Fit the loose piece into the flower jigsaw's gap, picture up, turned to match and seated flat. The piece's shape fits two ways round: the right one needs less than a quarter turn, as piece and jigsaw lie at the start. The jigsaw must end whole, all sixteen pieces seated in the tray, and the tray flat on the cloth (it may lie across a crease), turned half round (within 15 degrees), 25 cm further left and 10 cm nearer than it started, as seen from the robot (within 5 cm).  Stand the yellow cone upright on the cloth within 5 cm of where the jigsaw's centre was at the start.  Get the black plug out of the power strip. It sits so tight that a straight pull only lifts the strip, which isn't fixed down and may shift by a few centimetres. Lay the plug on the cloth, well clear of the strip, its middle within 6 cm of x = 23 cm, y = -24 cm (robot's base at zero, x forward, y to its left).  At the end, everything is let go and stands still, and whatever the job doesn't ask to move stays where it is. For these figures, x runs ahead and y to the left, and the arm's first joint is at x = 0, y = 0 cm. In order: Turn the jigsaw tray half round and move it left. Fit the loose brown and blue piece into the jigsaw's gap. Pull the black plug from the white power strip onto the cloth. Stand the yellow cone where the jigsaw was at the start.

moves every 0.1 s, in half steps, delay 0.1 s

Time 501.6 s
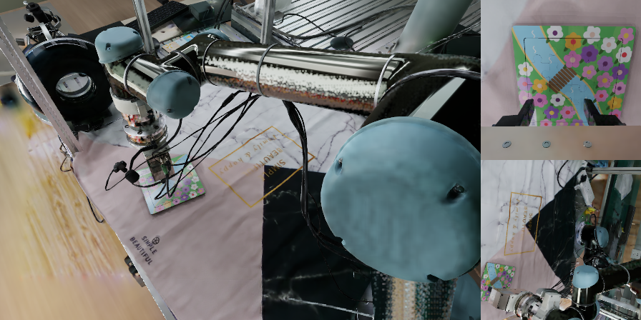C554 R449666362501600498457502590060

R589486577500544500500
R631480604500562500500
R671474626501582498500
R714470641501600498500
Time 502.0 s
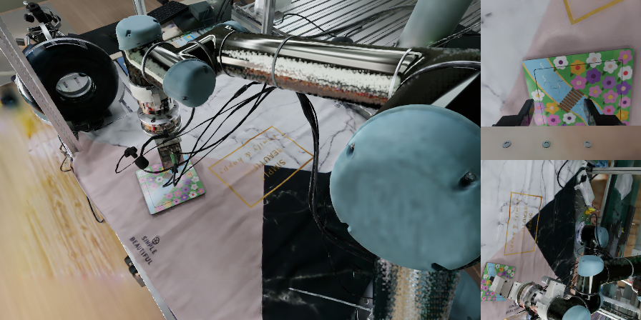C554 R460664372500600499475502597060

R676476611501582498500
R707476611500592498500
R737474608500606500500
R696480583500586500500
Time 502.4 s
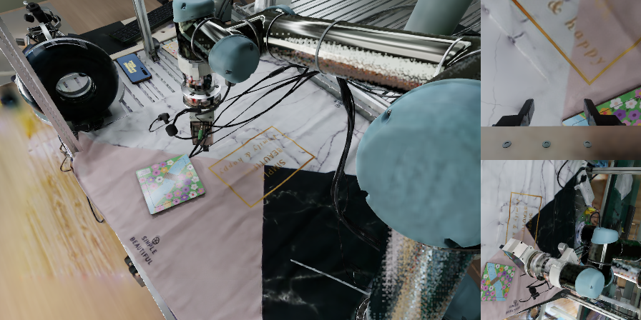C554 R484660387501600499514501599060

R735478582500602500500
R769478571502618500500
R719482553501596498500
R756482542501614498500
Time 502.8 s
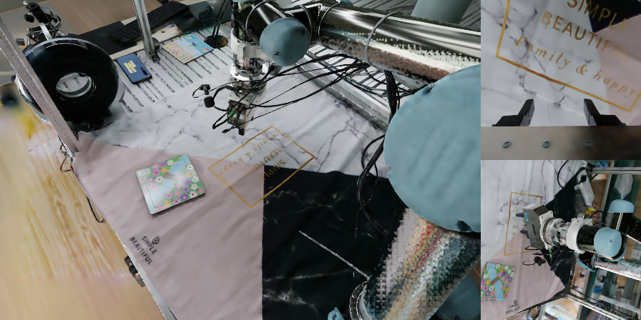C554 R513657398500600499555501584060

R784484522500628498500
R729488511500604500500
R757490490500620500500
R774494465500632500500
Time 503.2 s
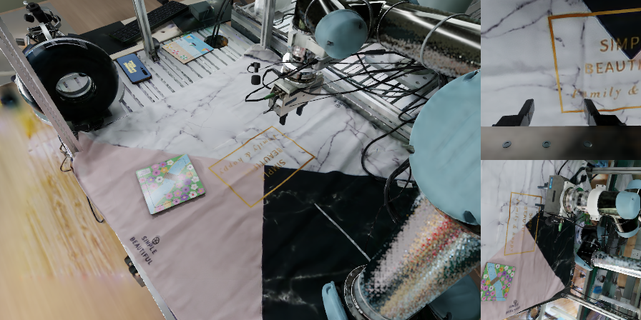C554 R543654401501600499587500550060

R718496465500608500500
R735500444500622500500
R740504420500632500500
R689504431500606500500
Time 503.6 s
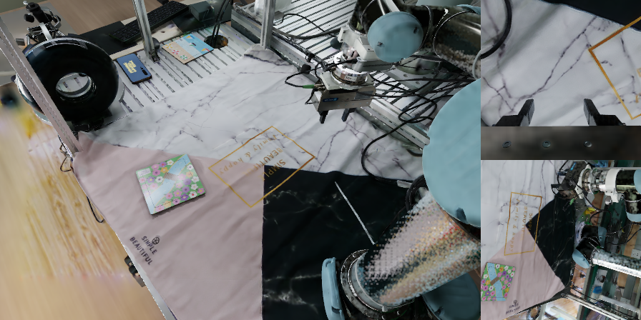C554 R573653396500600499600500501060

R698508410500618500500
R696512392500626500500
R701516370500638500500
R695520355500644500500
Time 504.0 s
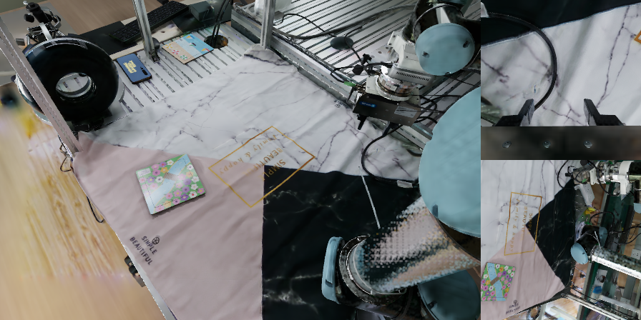C554 R598654385500600500588500452060

R676524347500642500500
R650528349500634500500
R623528358500624500500
R598528373500610500500
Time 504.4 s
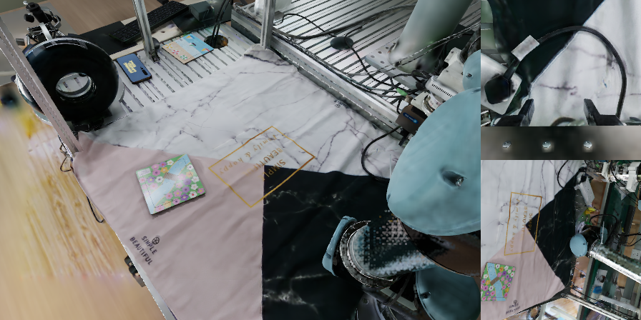C554 R619656368500600500546500411060

R576526391500592500500
R556522412500574500500
R537518435500552500500
R523512459500534500500
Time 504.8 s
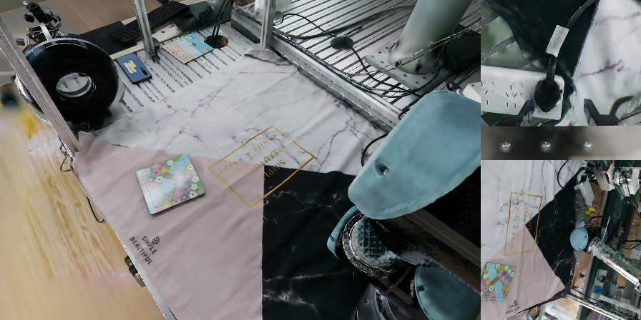C554 R628659355500600500511500401060

R513510476498520500500
R505506488498510500500
R502506493
R499504496
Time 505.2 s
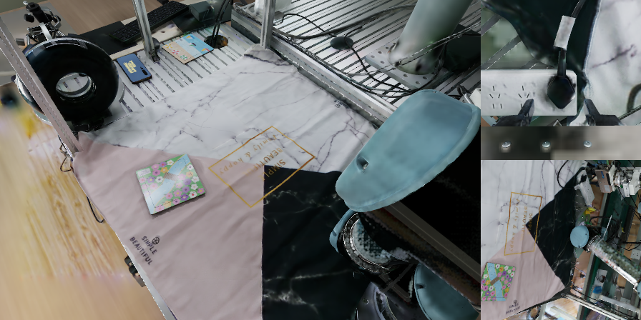C554 R629659353500600500503500400060

R499504496
R498504499
R498504499
R498504499
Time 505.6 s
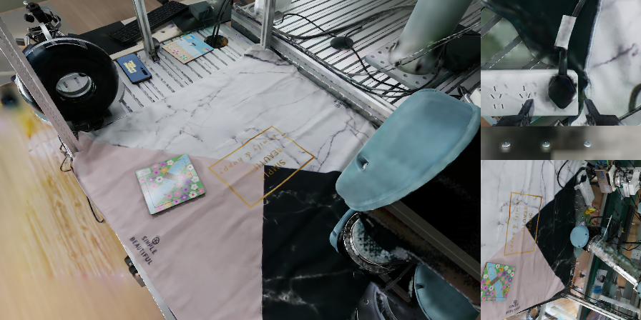C554 R629659352500600500502500400060

hold
hold
hold
hold
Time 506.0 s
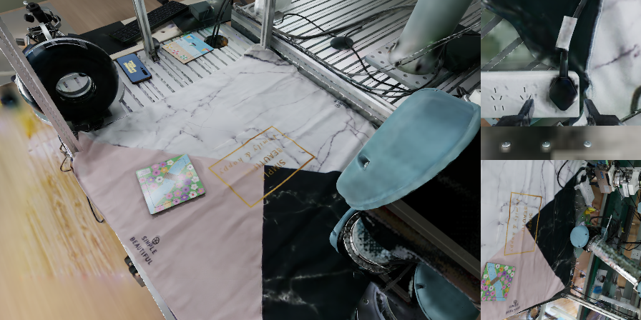C554 R629660352500600499503499400060

hold
R501510504
R499522504
R497532505
R497530505
R497526503
R499522502
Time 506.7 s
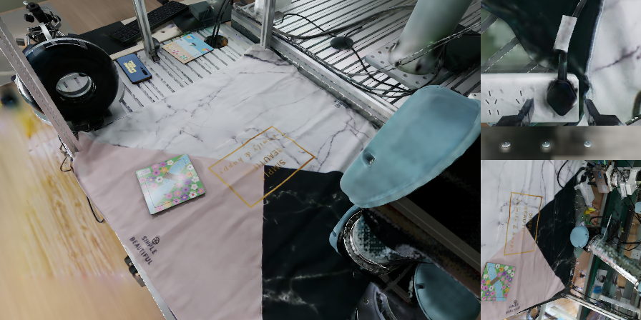C554 R629663353500600499503499400060

R498514500
R500510500
R500506500502500500461
R500504500502500500461
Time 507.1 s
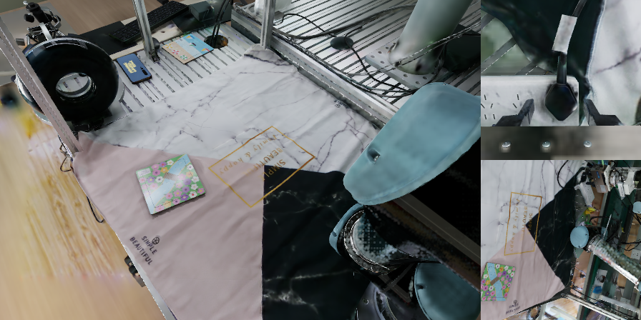C554 R629665353500600500503500400049

R500502500502500500472
R500500500500500500482
R500500500500500500482
R500500500500500500482
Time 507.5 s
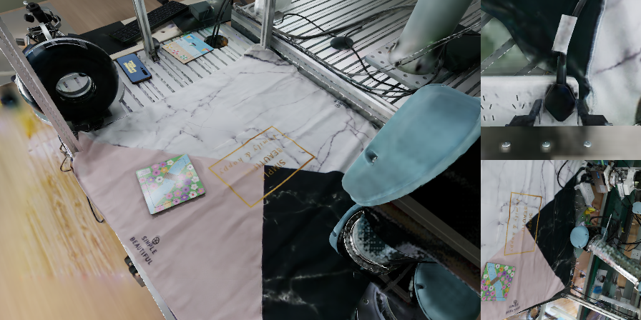C554 R629665353500600500503500400039

R500498500511500501490
R500496498519500501490
R500494498529500501490
R500492498535500502490
R501490498539500501490
R502490500541500500490
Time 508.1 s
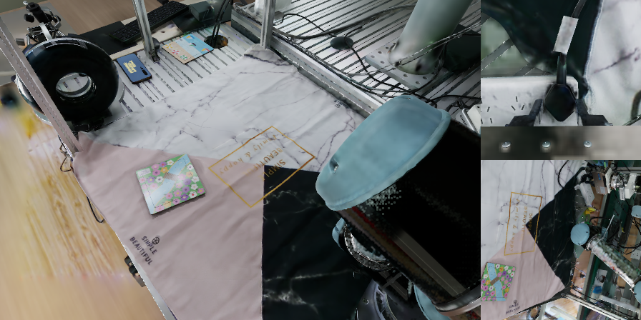C554 R628665352499599510503510401039

R502490500541500500490
R502490500541500500490
R502486500525500500490
R500484500510500500490
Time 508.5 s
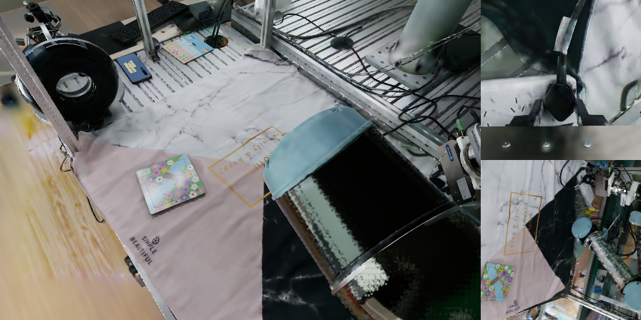C554 R628663352499596529503529404039

R500476502489500499490
R500472502473502498490
R501458504461502499490
R501448504452502499490
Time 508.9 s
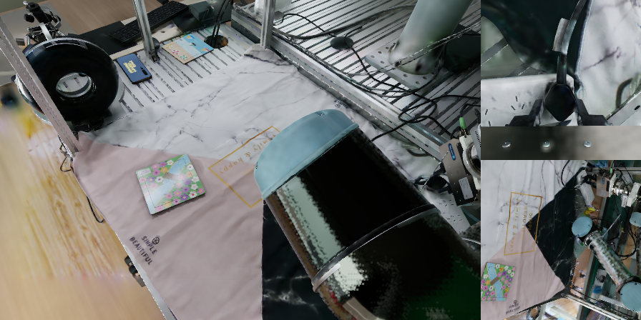C554 R628661352499597524503524403039

R503456503461500499490
R503468503473500498490
R502480501483500498490
R502488501491500498490
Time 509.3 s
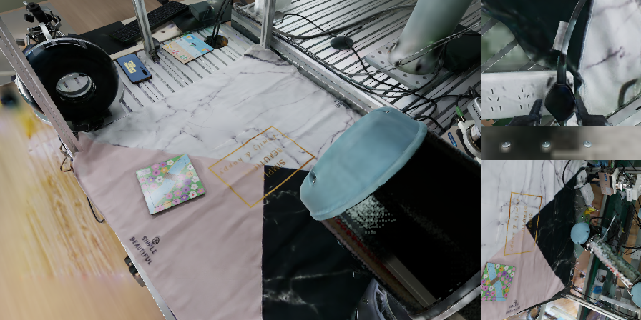C554 R628656353499600509503509400039

R502494501
R500496500
hold
R490504509
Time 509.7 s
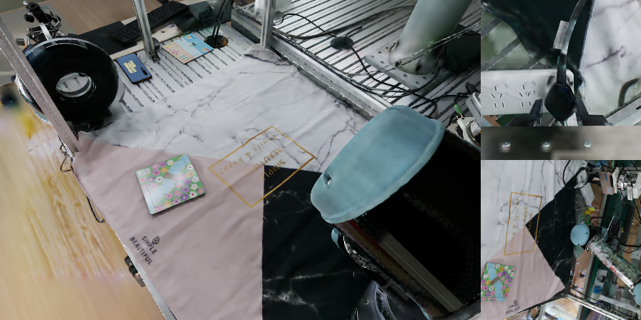C554 R628655353500600507503507400039

R462516528498500500490
R421534555494500501490
R378550573492500502490
R345564582490500500490
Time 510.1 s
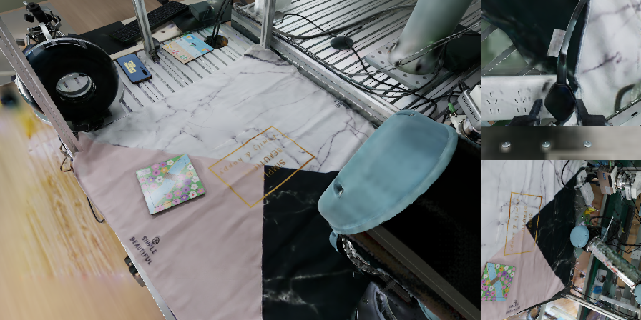C554 R623657357500600505503505400039

R333566574490500500490
R355558556491500498490
R396542536
R436526518
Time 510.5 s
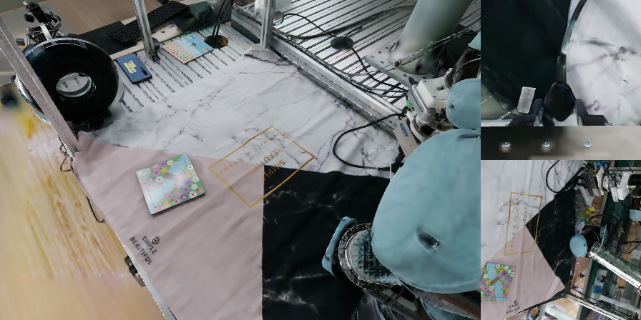C554 R605664366500600501503501400039

R465516509
R484510502
R492506500
R496504499
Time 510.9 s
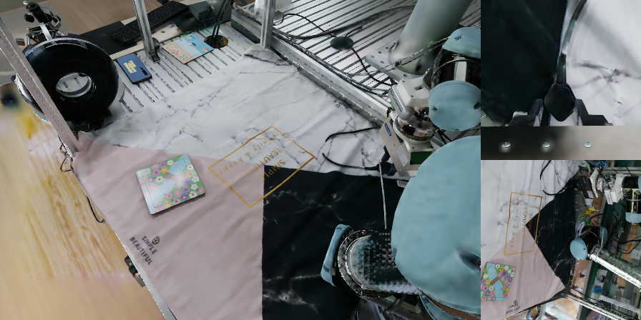C554 R601666367501600500503500400039

R498504499
hold
R500512500
R502522500
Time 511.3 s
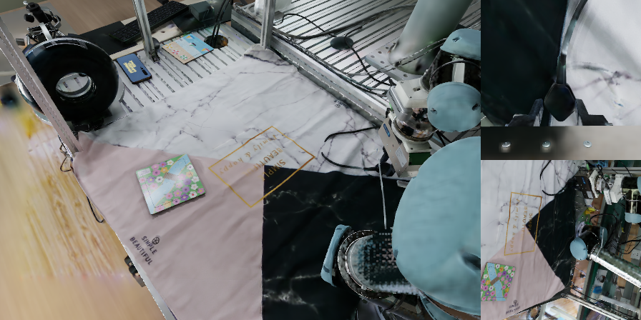C554 R600666367501600500503500400039

R502524500
R502522500
R502516500
R502508500
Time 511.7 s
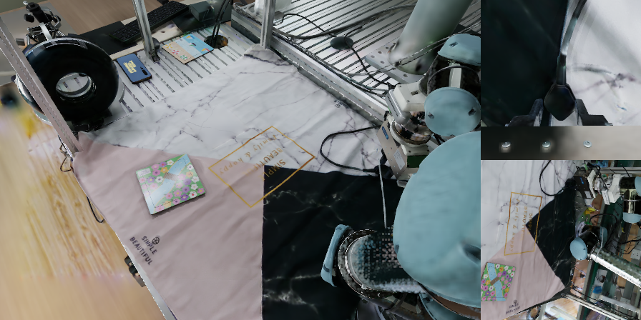C554 R600669367500600500503500400039

R502504500500500500524
R502502500500500500524
R502500501500500500520
hold
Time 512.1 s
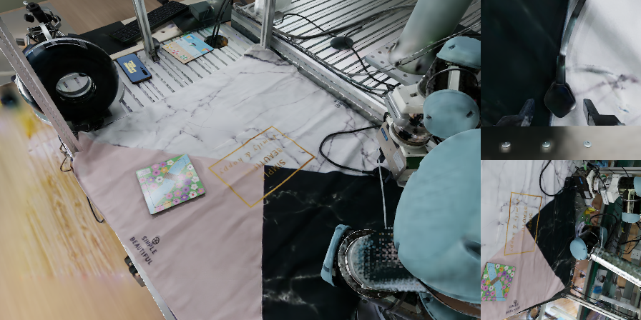C554 R600670366500600500503500400061

hold
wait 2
R500470502
R500442500
R493410473
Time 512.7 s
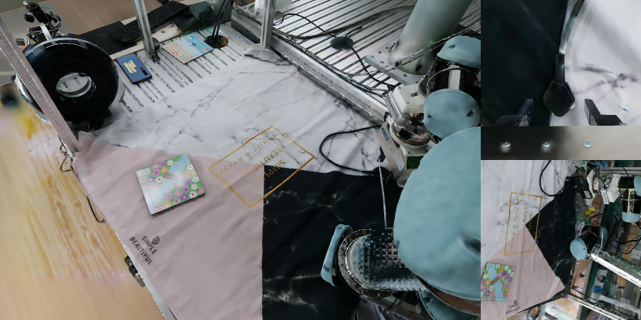C554 R600669367500600500503500400061

R488386445
R489406447
R491432457
R493460473
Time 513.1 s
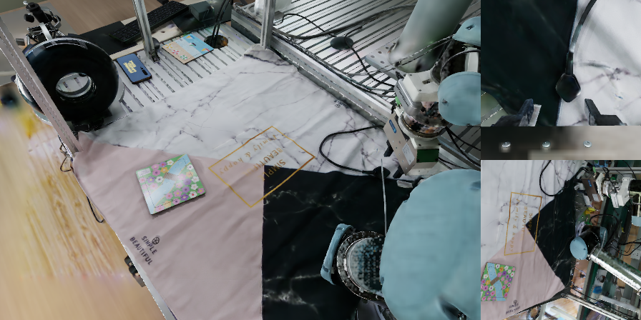C554 R600657362500600500503500400061

R497480486
R499492494
hold
R501506504
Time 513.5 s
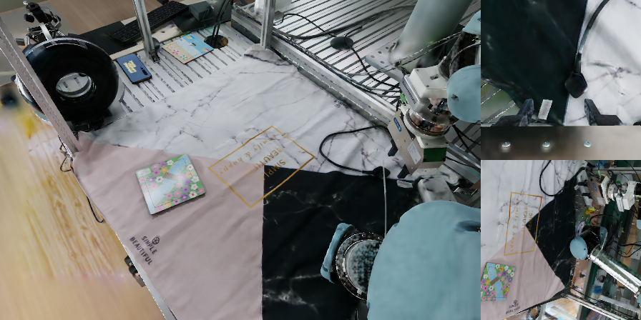C554 R599653359500600500503500400061

R501508506
R501508506
R501508504
R500506502
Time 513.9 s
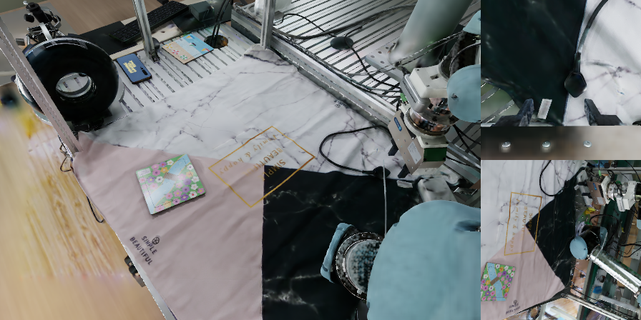C554 R599654360501600500503500400061

R498504500
hold
hold
hold
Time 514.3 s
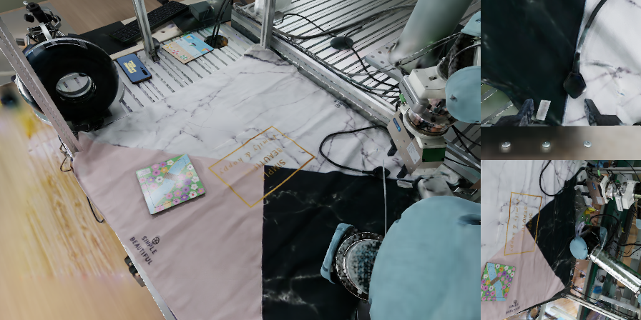C554 R599654360500600500503500400061

hold
R503498495
R509498487498496500500
R521496476496492499500
R534496461494486500500
R546494445491480498500
R556494428489474499500
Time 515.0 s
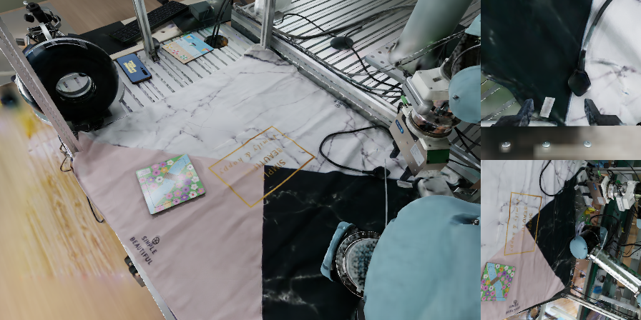C554 R602654357501600498507498400061

R563492412487468499500
R566492399485464499500
R565490387484460502500
R560490378483458504500
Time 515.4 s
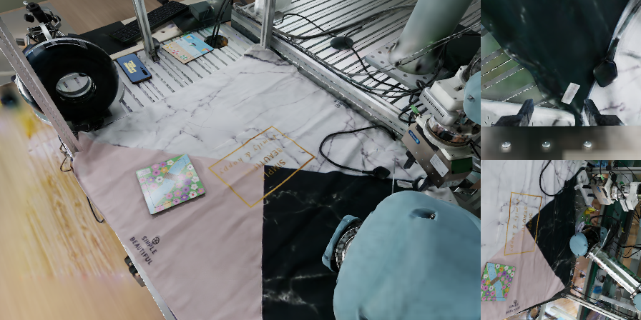C554 R609653346502600493521493402061

R553490372481456507500
R543490368480454509500
R535490366480454511500
R525490368481454515500
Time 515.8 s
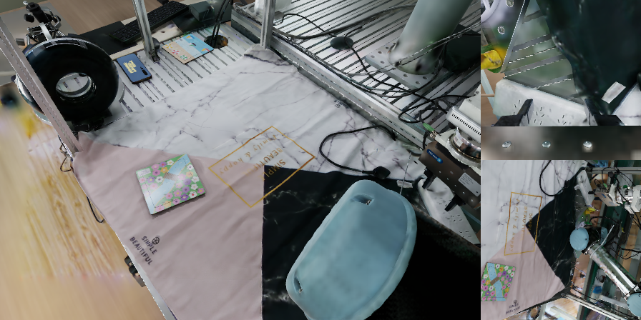C554 R615652333501599486536487408061

R516490374483456516500
R506492383484460518500
R498492393486462518500
R493494407488466517500
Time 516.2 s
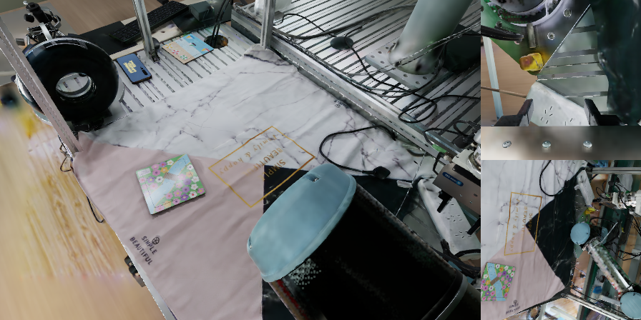C554 R617651316497598478555483418061

R490494420491470515500
R490496436493476512500
R493496454496484509500
R495498470498490507500
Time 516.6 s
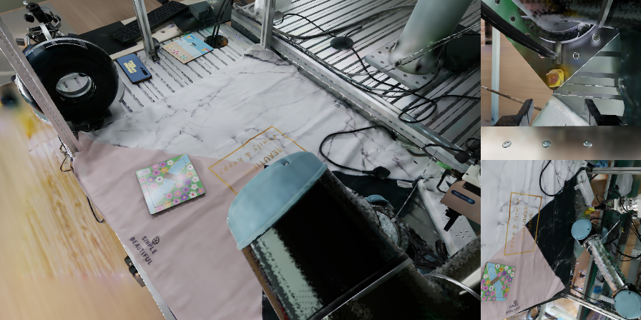C554 R616650307495596474565484426061

R498498482499494504500
R500498490
R499500494
hold
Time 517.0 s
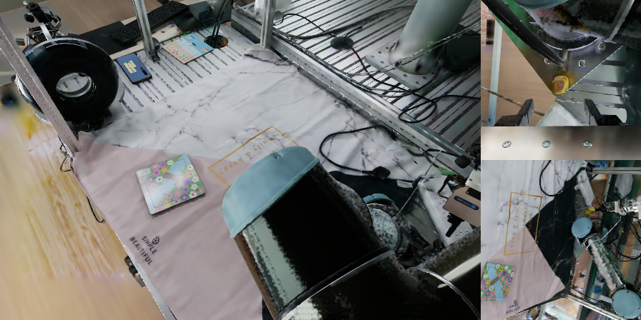C554 R616650305493596473568485428061

hold
hold
hold
hold
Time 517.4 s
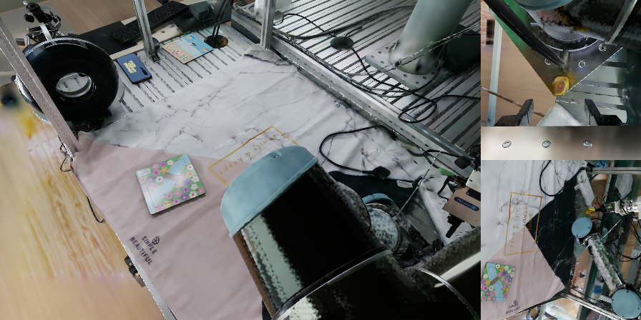C554 R616650305493596473568485428061

R501508498500502502500
R500532490504502507500
R498562482510504514500
R494588477517506518500
R492600477521508519500
R493588481518506516500
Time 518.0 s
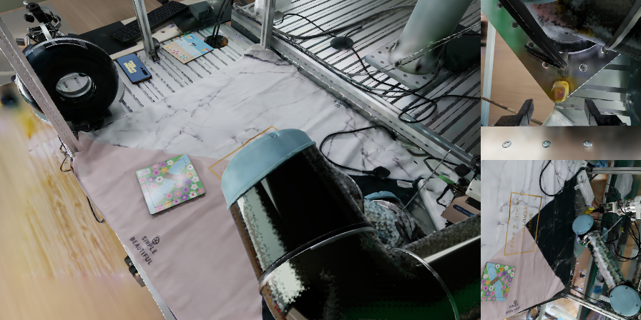C554 R615658302487597478567492426061

R495564489515506511500
R499540494510504506500
R500520498505502503500
R500510500
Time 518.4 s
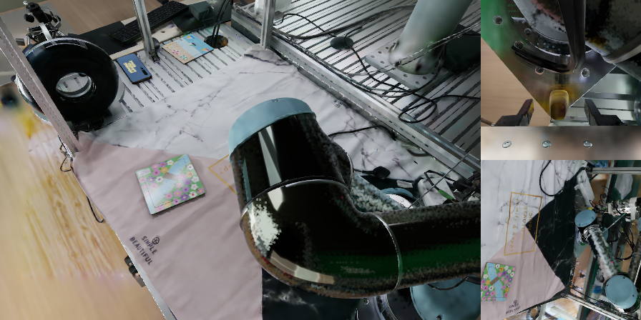C554 R615665301482597484566499425061

R500504500
hold
hold
R502500501500500500460
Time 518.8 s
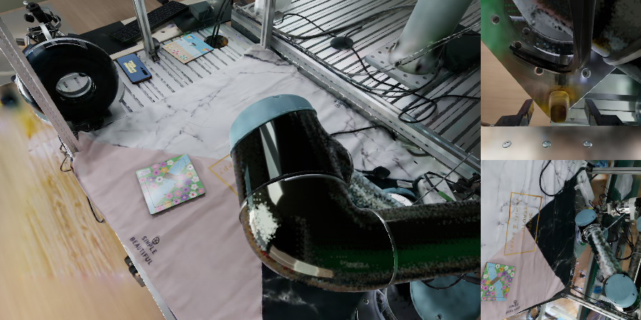C554 R615666301482597484566500424061

R502500500500500500460
R500500500500500500460
R500500500500500500479
R500500500500500500489
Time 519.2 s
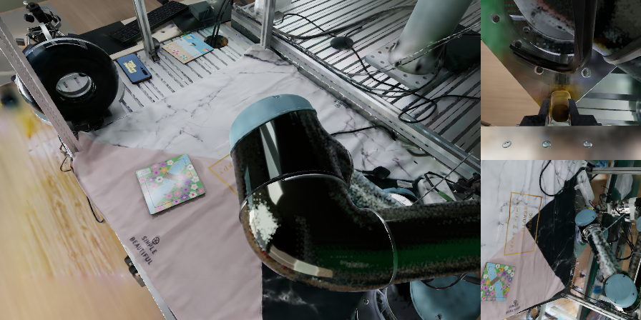C554 R615666301482597484566500424021

R500500500500500500489
R500500500500500500489
R500478502
R503456503
R495426514500490500490
R489404521500480500490
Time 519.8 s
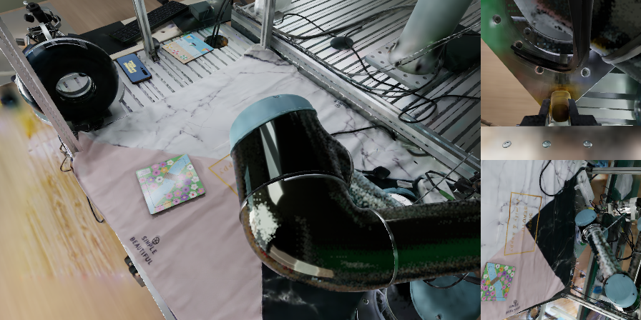C554 R615663301482597484566500425021

R477398531500468500490
R468396537500458500490
R461404541500452500490
R454410540500448500490
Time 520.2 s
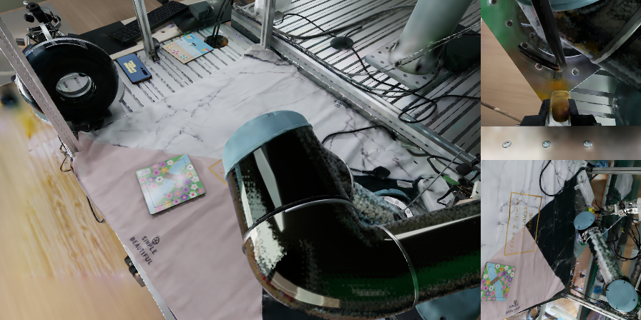C554 R612651305484597482576500434021

R450416539500448500490
R448420538500446500490
R447422534500446500490
R444424532500446500490
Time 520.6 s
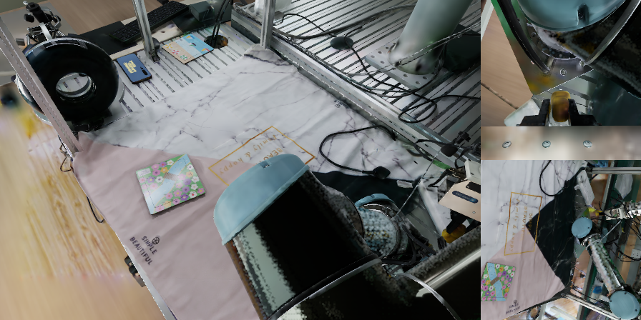C554 R606641310489597479588500453021

R458442523500460500490
R471460515500472500490
R483476508500484500490
R491488504500492500490
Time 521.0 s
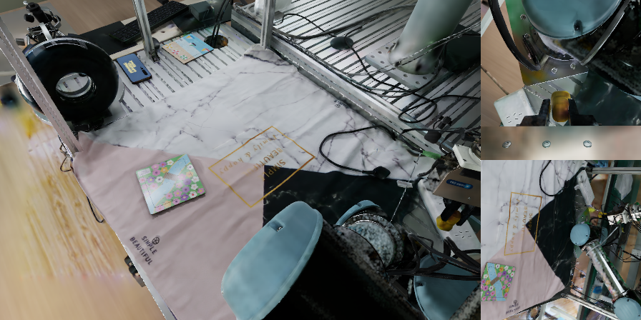C554 R602635312492597477595500468021

R494492501
R498496500
hold
hold
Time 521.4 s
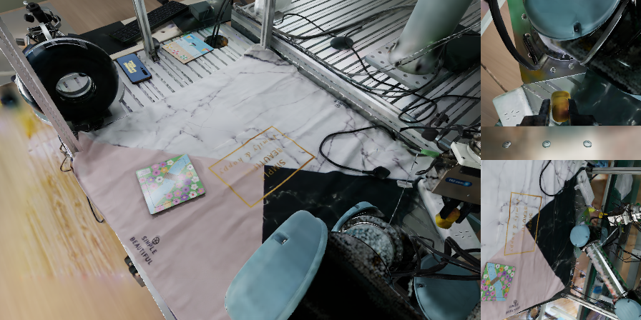C554 R601634313493597477595500469021

R501498506
R508490523
R513480550501500498490
R519468586503502497490
R522458629505502497490
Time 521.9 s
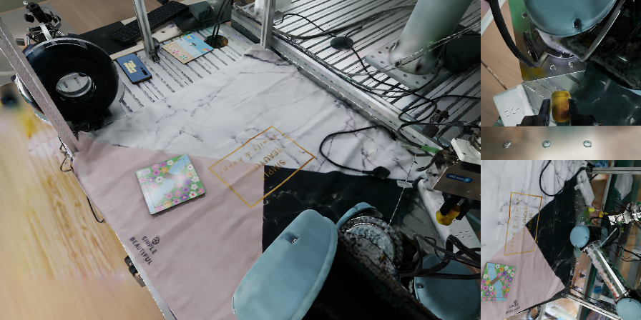C554 R602632315493597477595500469021

R514454674505502497490
R499456719505502497490
R469466759505502497490
R466480712
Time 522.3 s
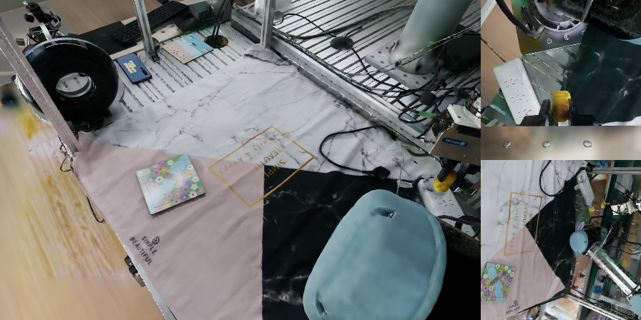C554 R603626337494598479595499469021

R431494736
R388512756504502501490
R401516708
R352534733
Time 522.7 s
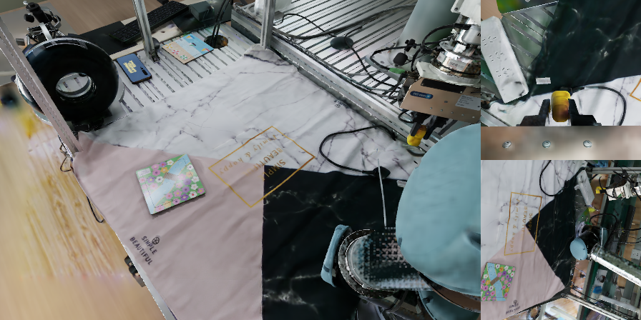C554 R595625366494598481595499468021

R381532670
R327552693
R360544644
R300566665
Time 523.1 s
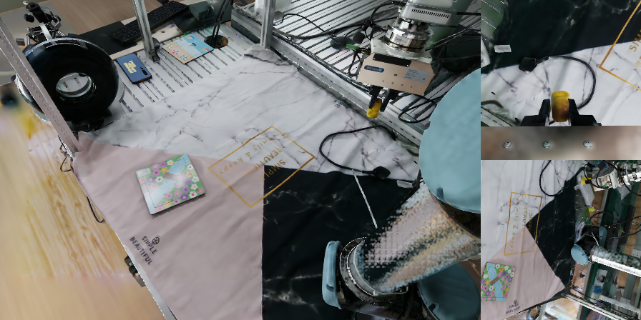C554 R578630389494598481595500468021

R341554622
R280580635499502502490
R327566599
R268590605
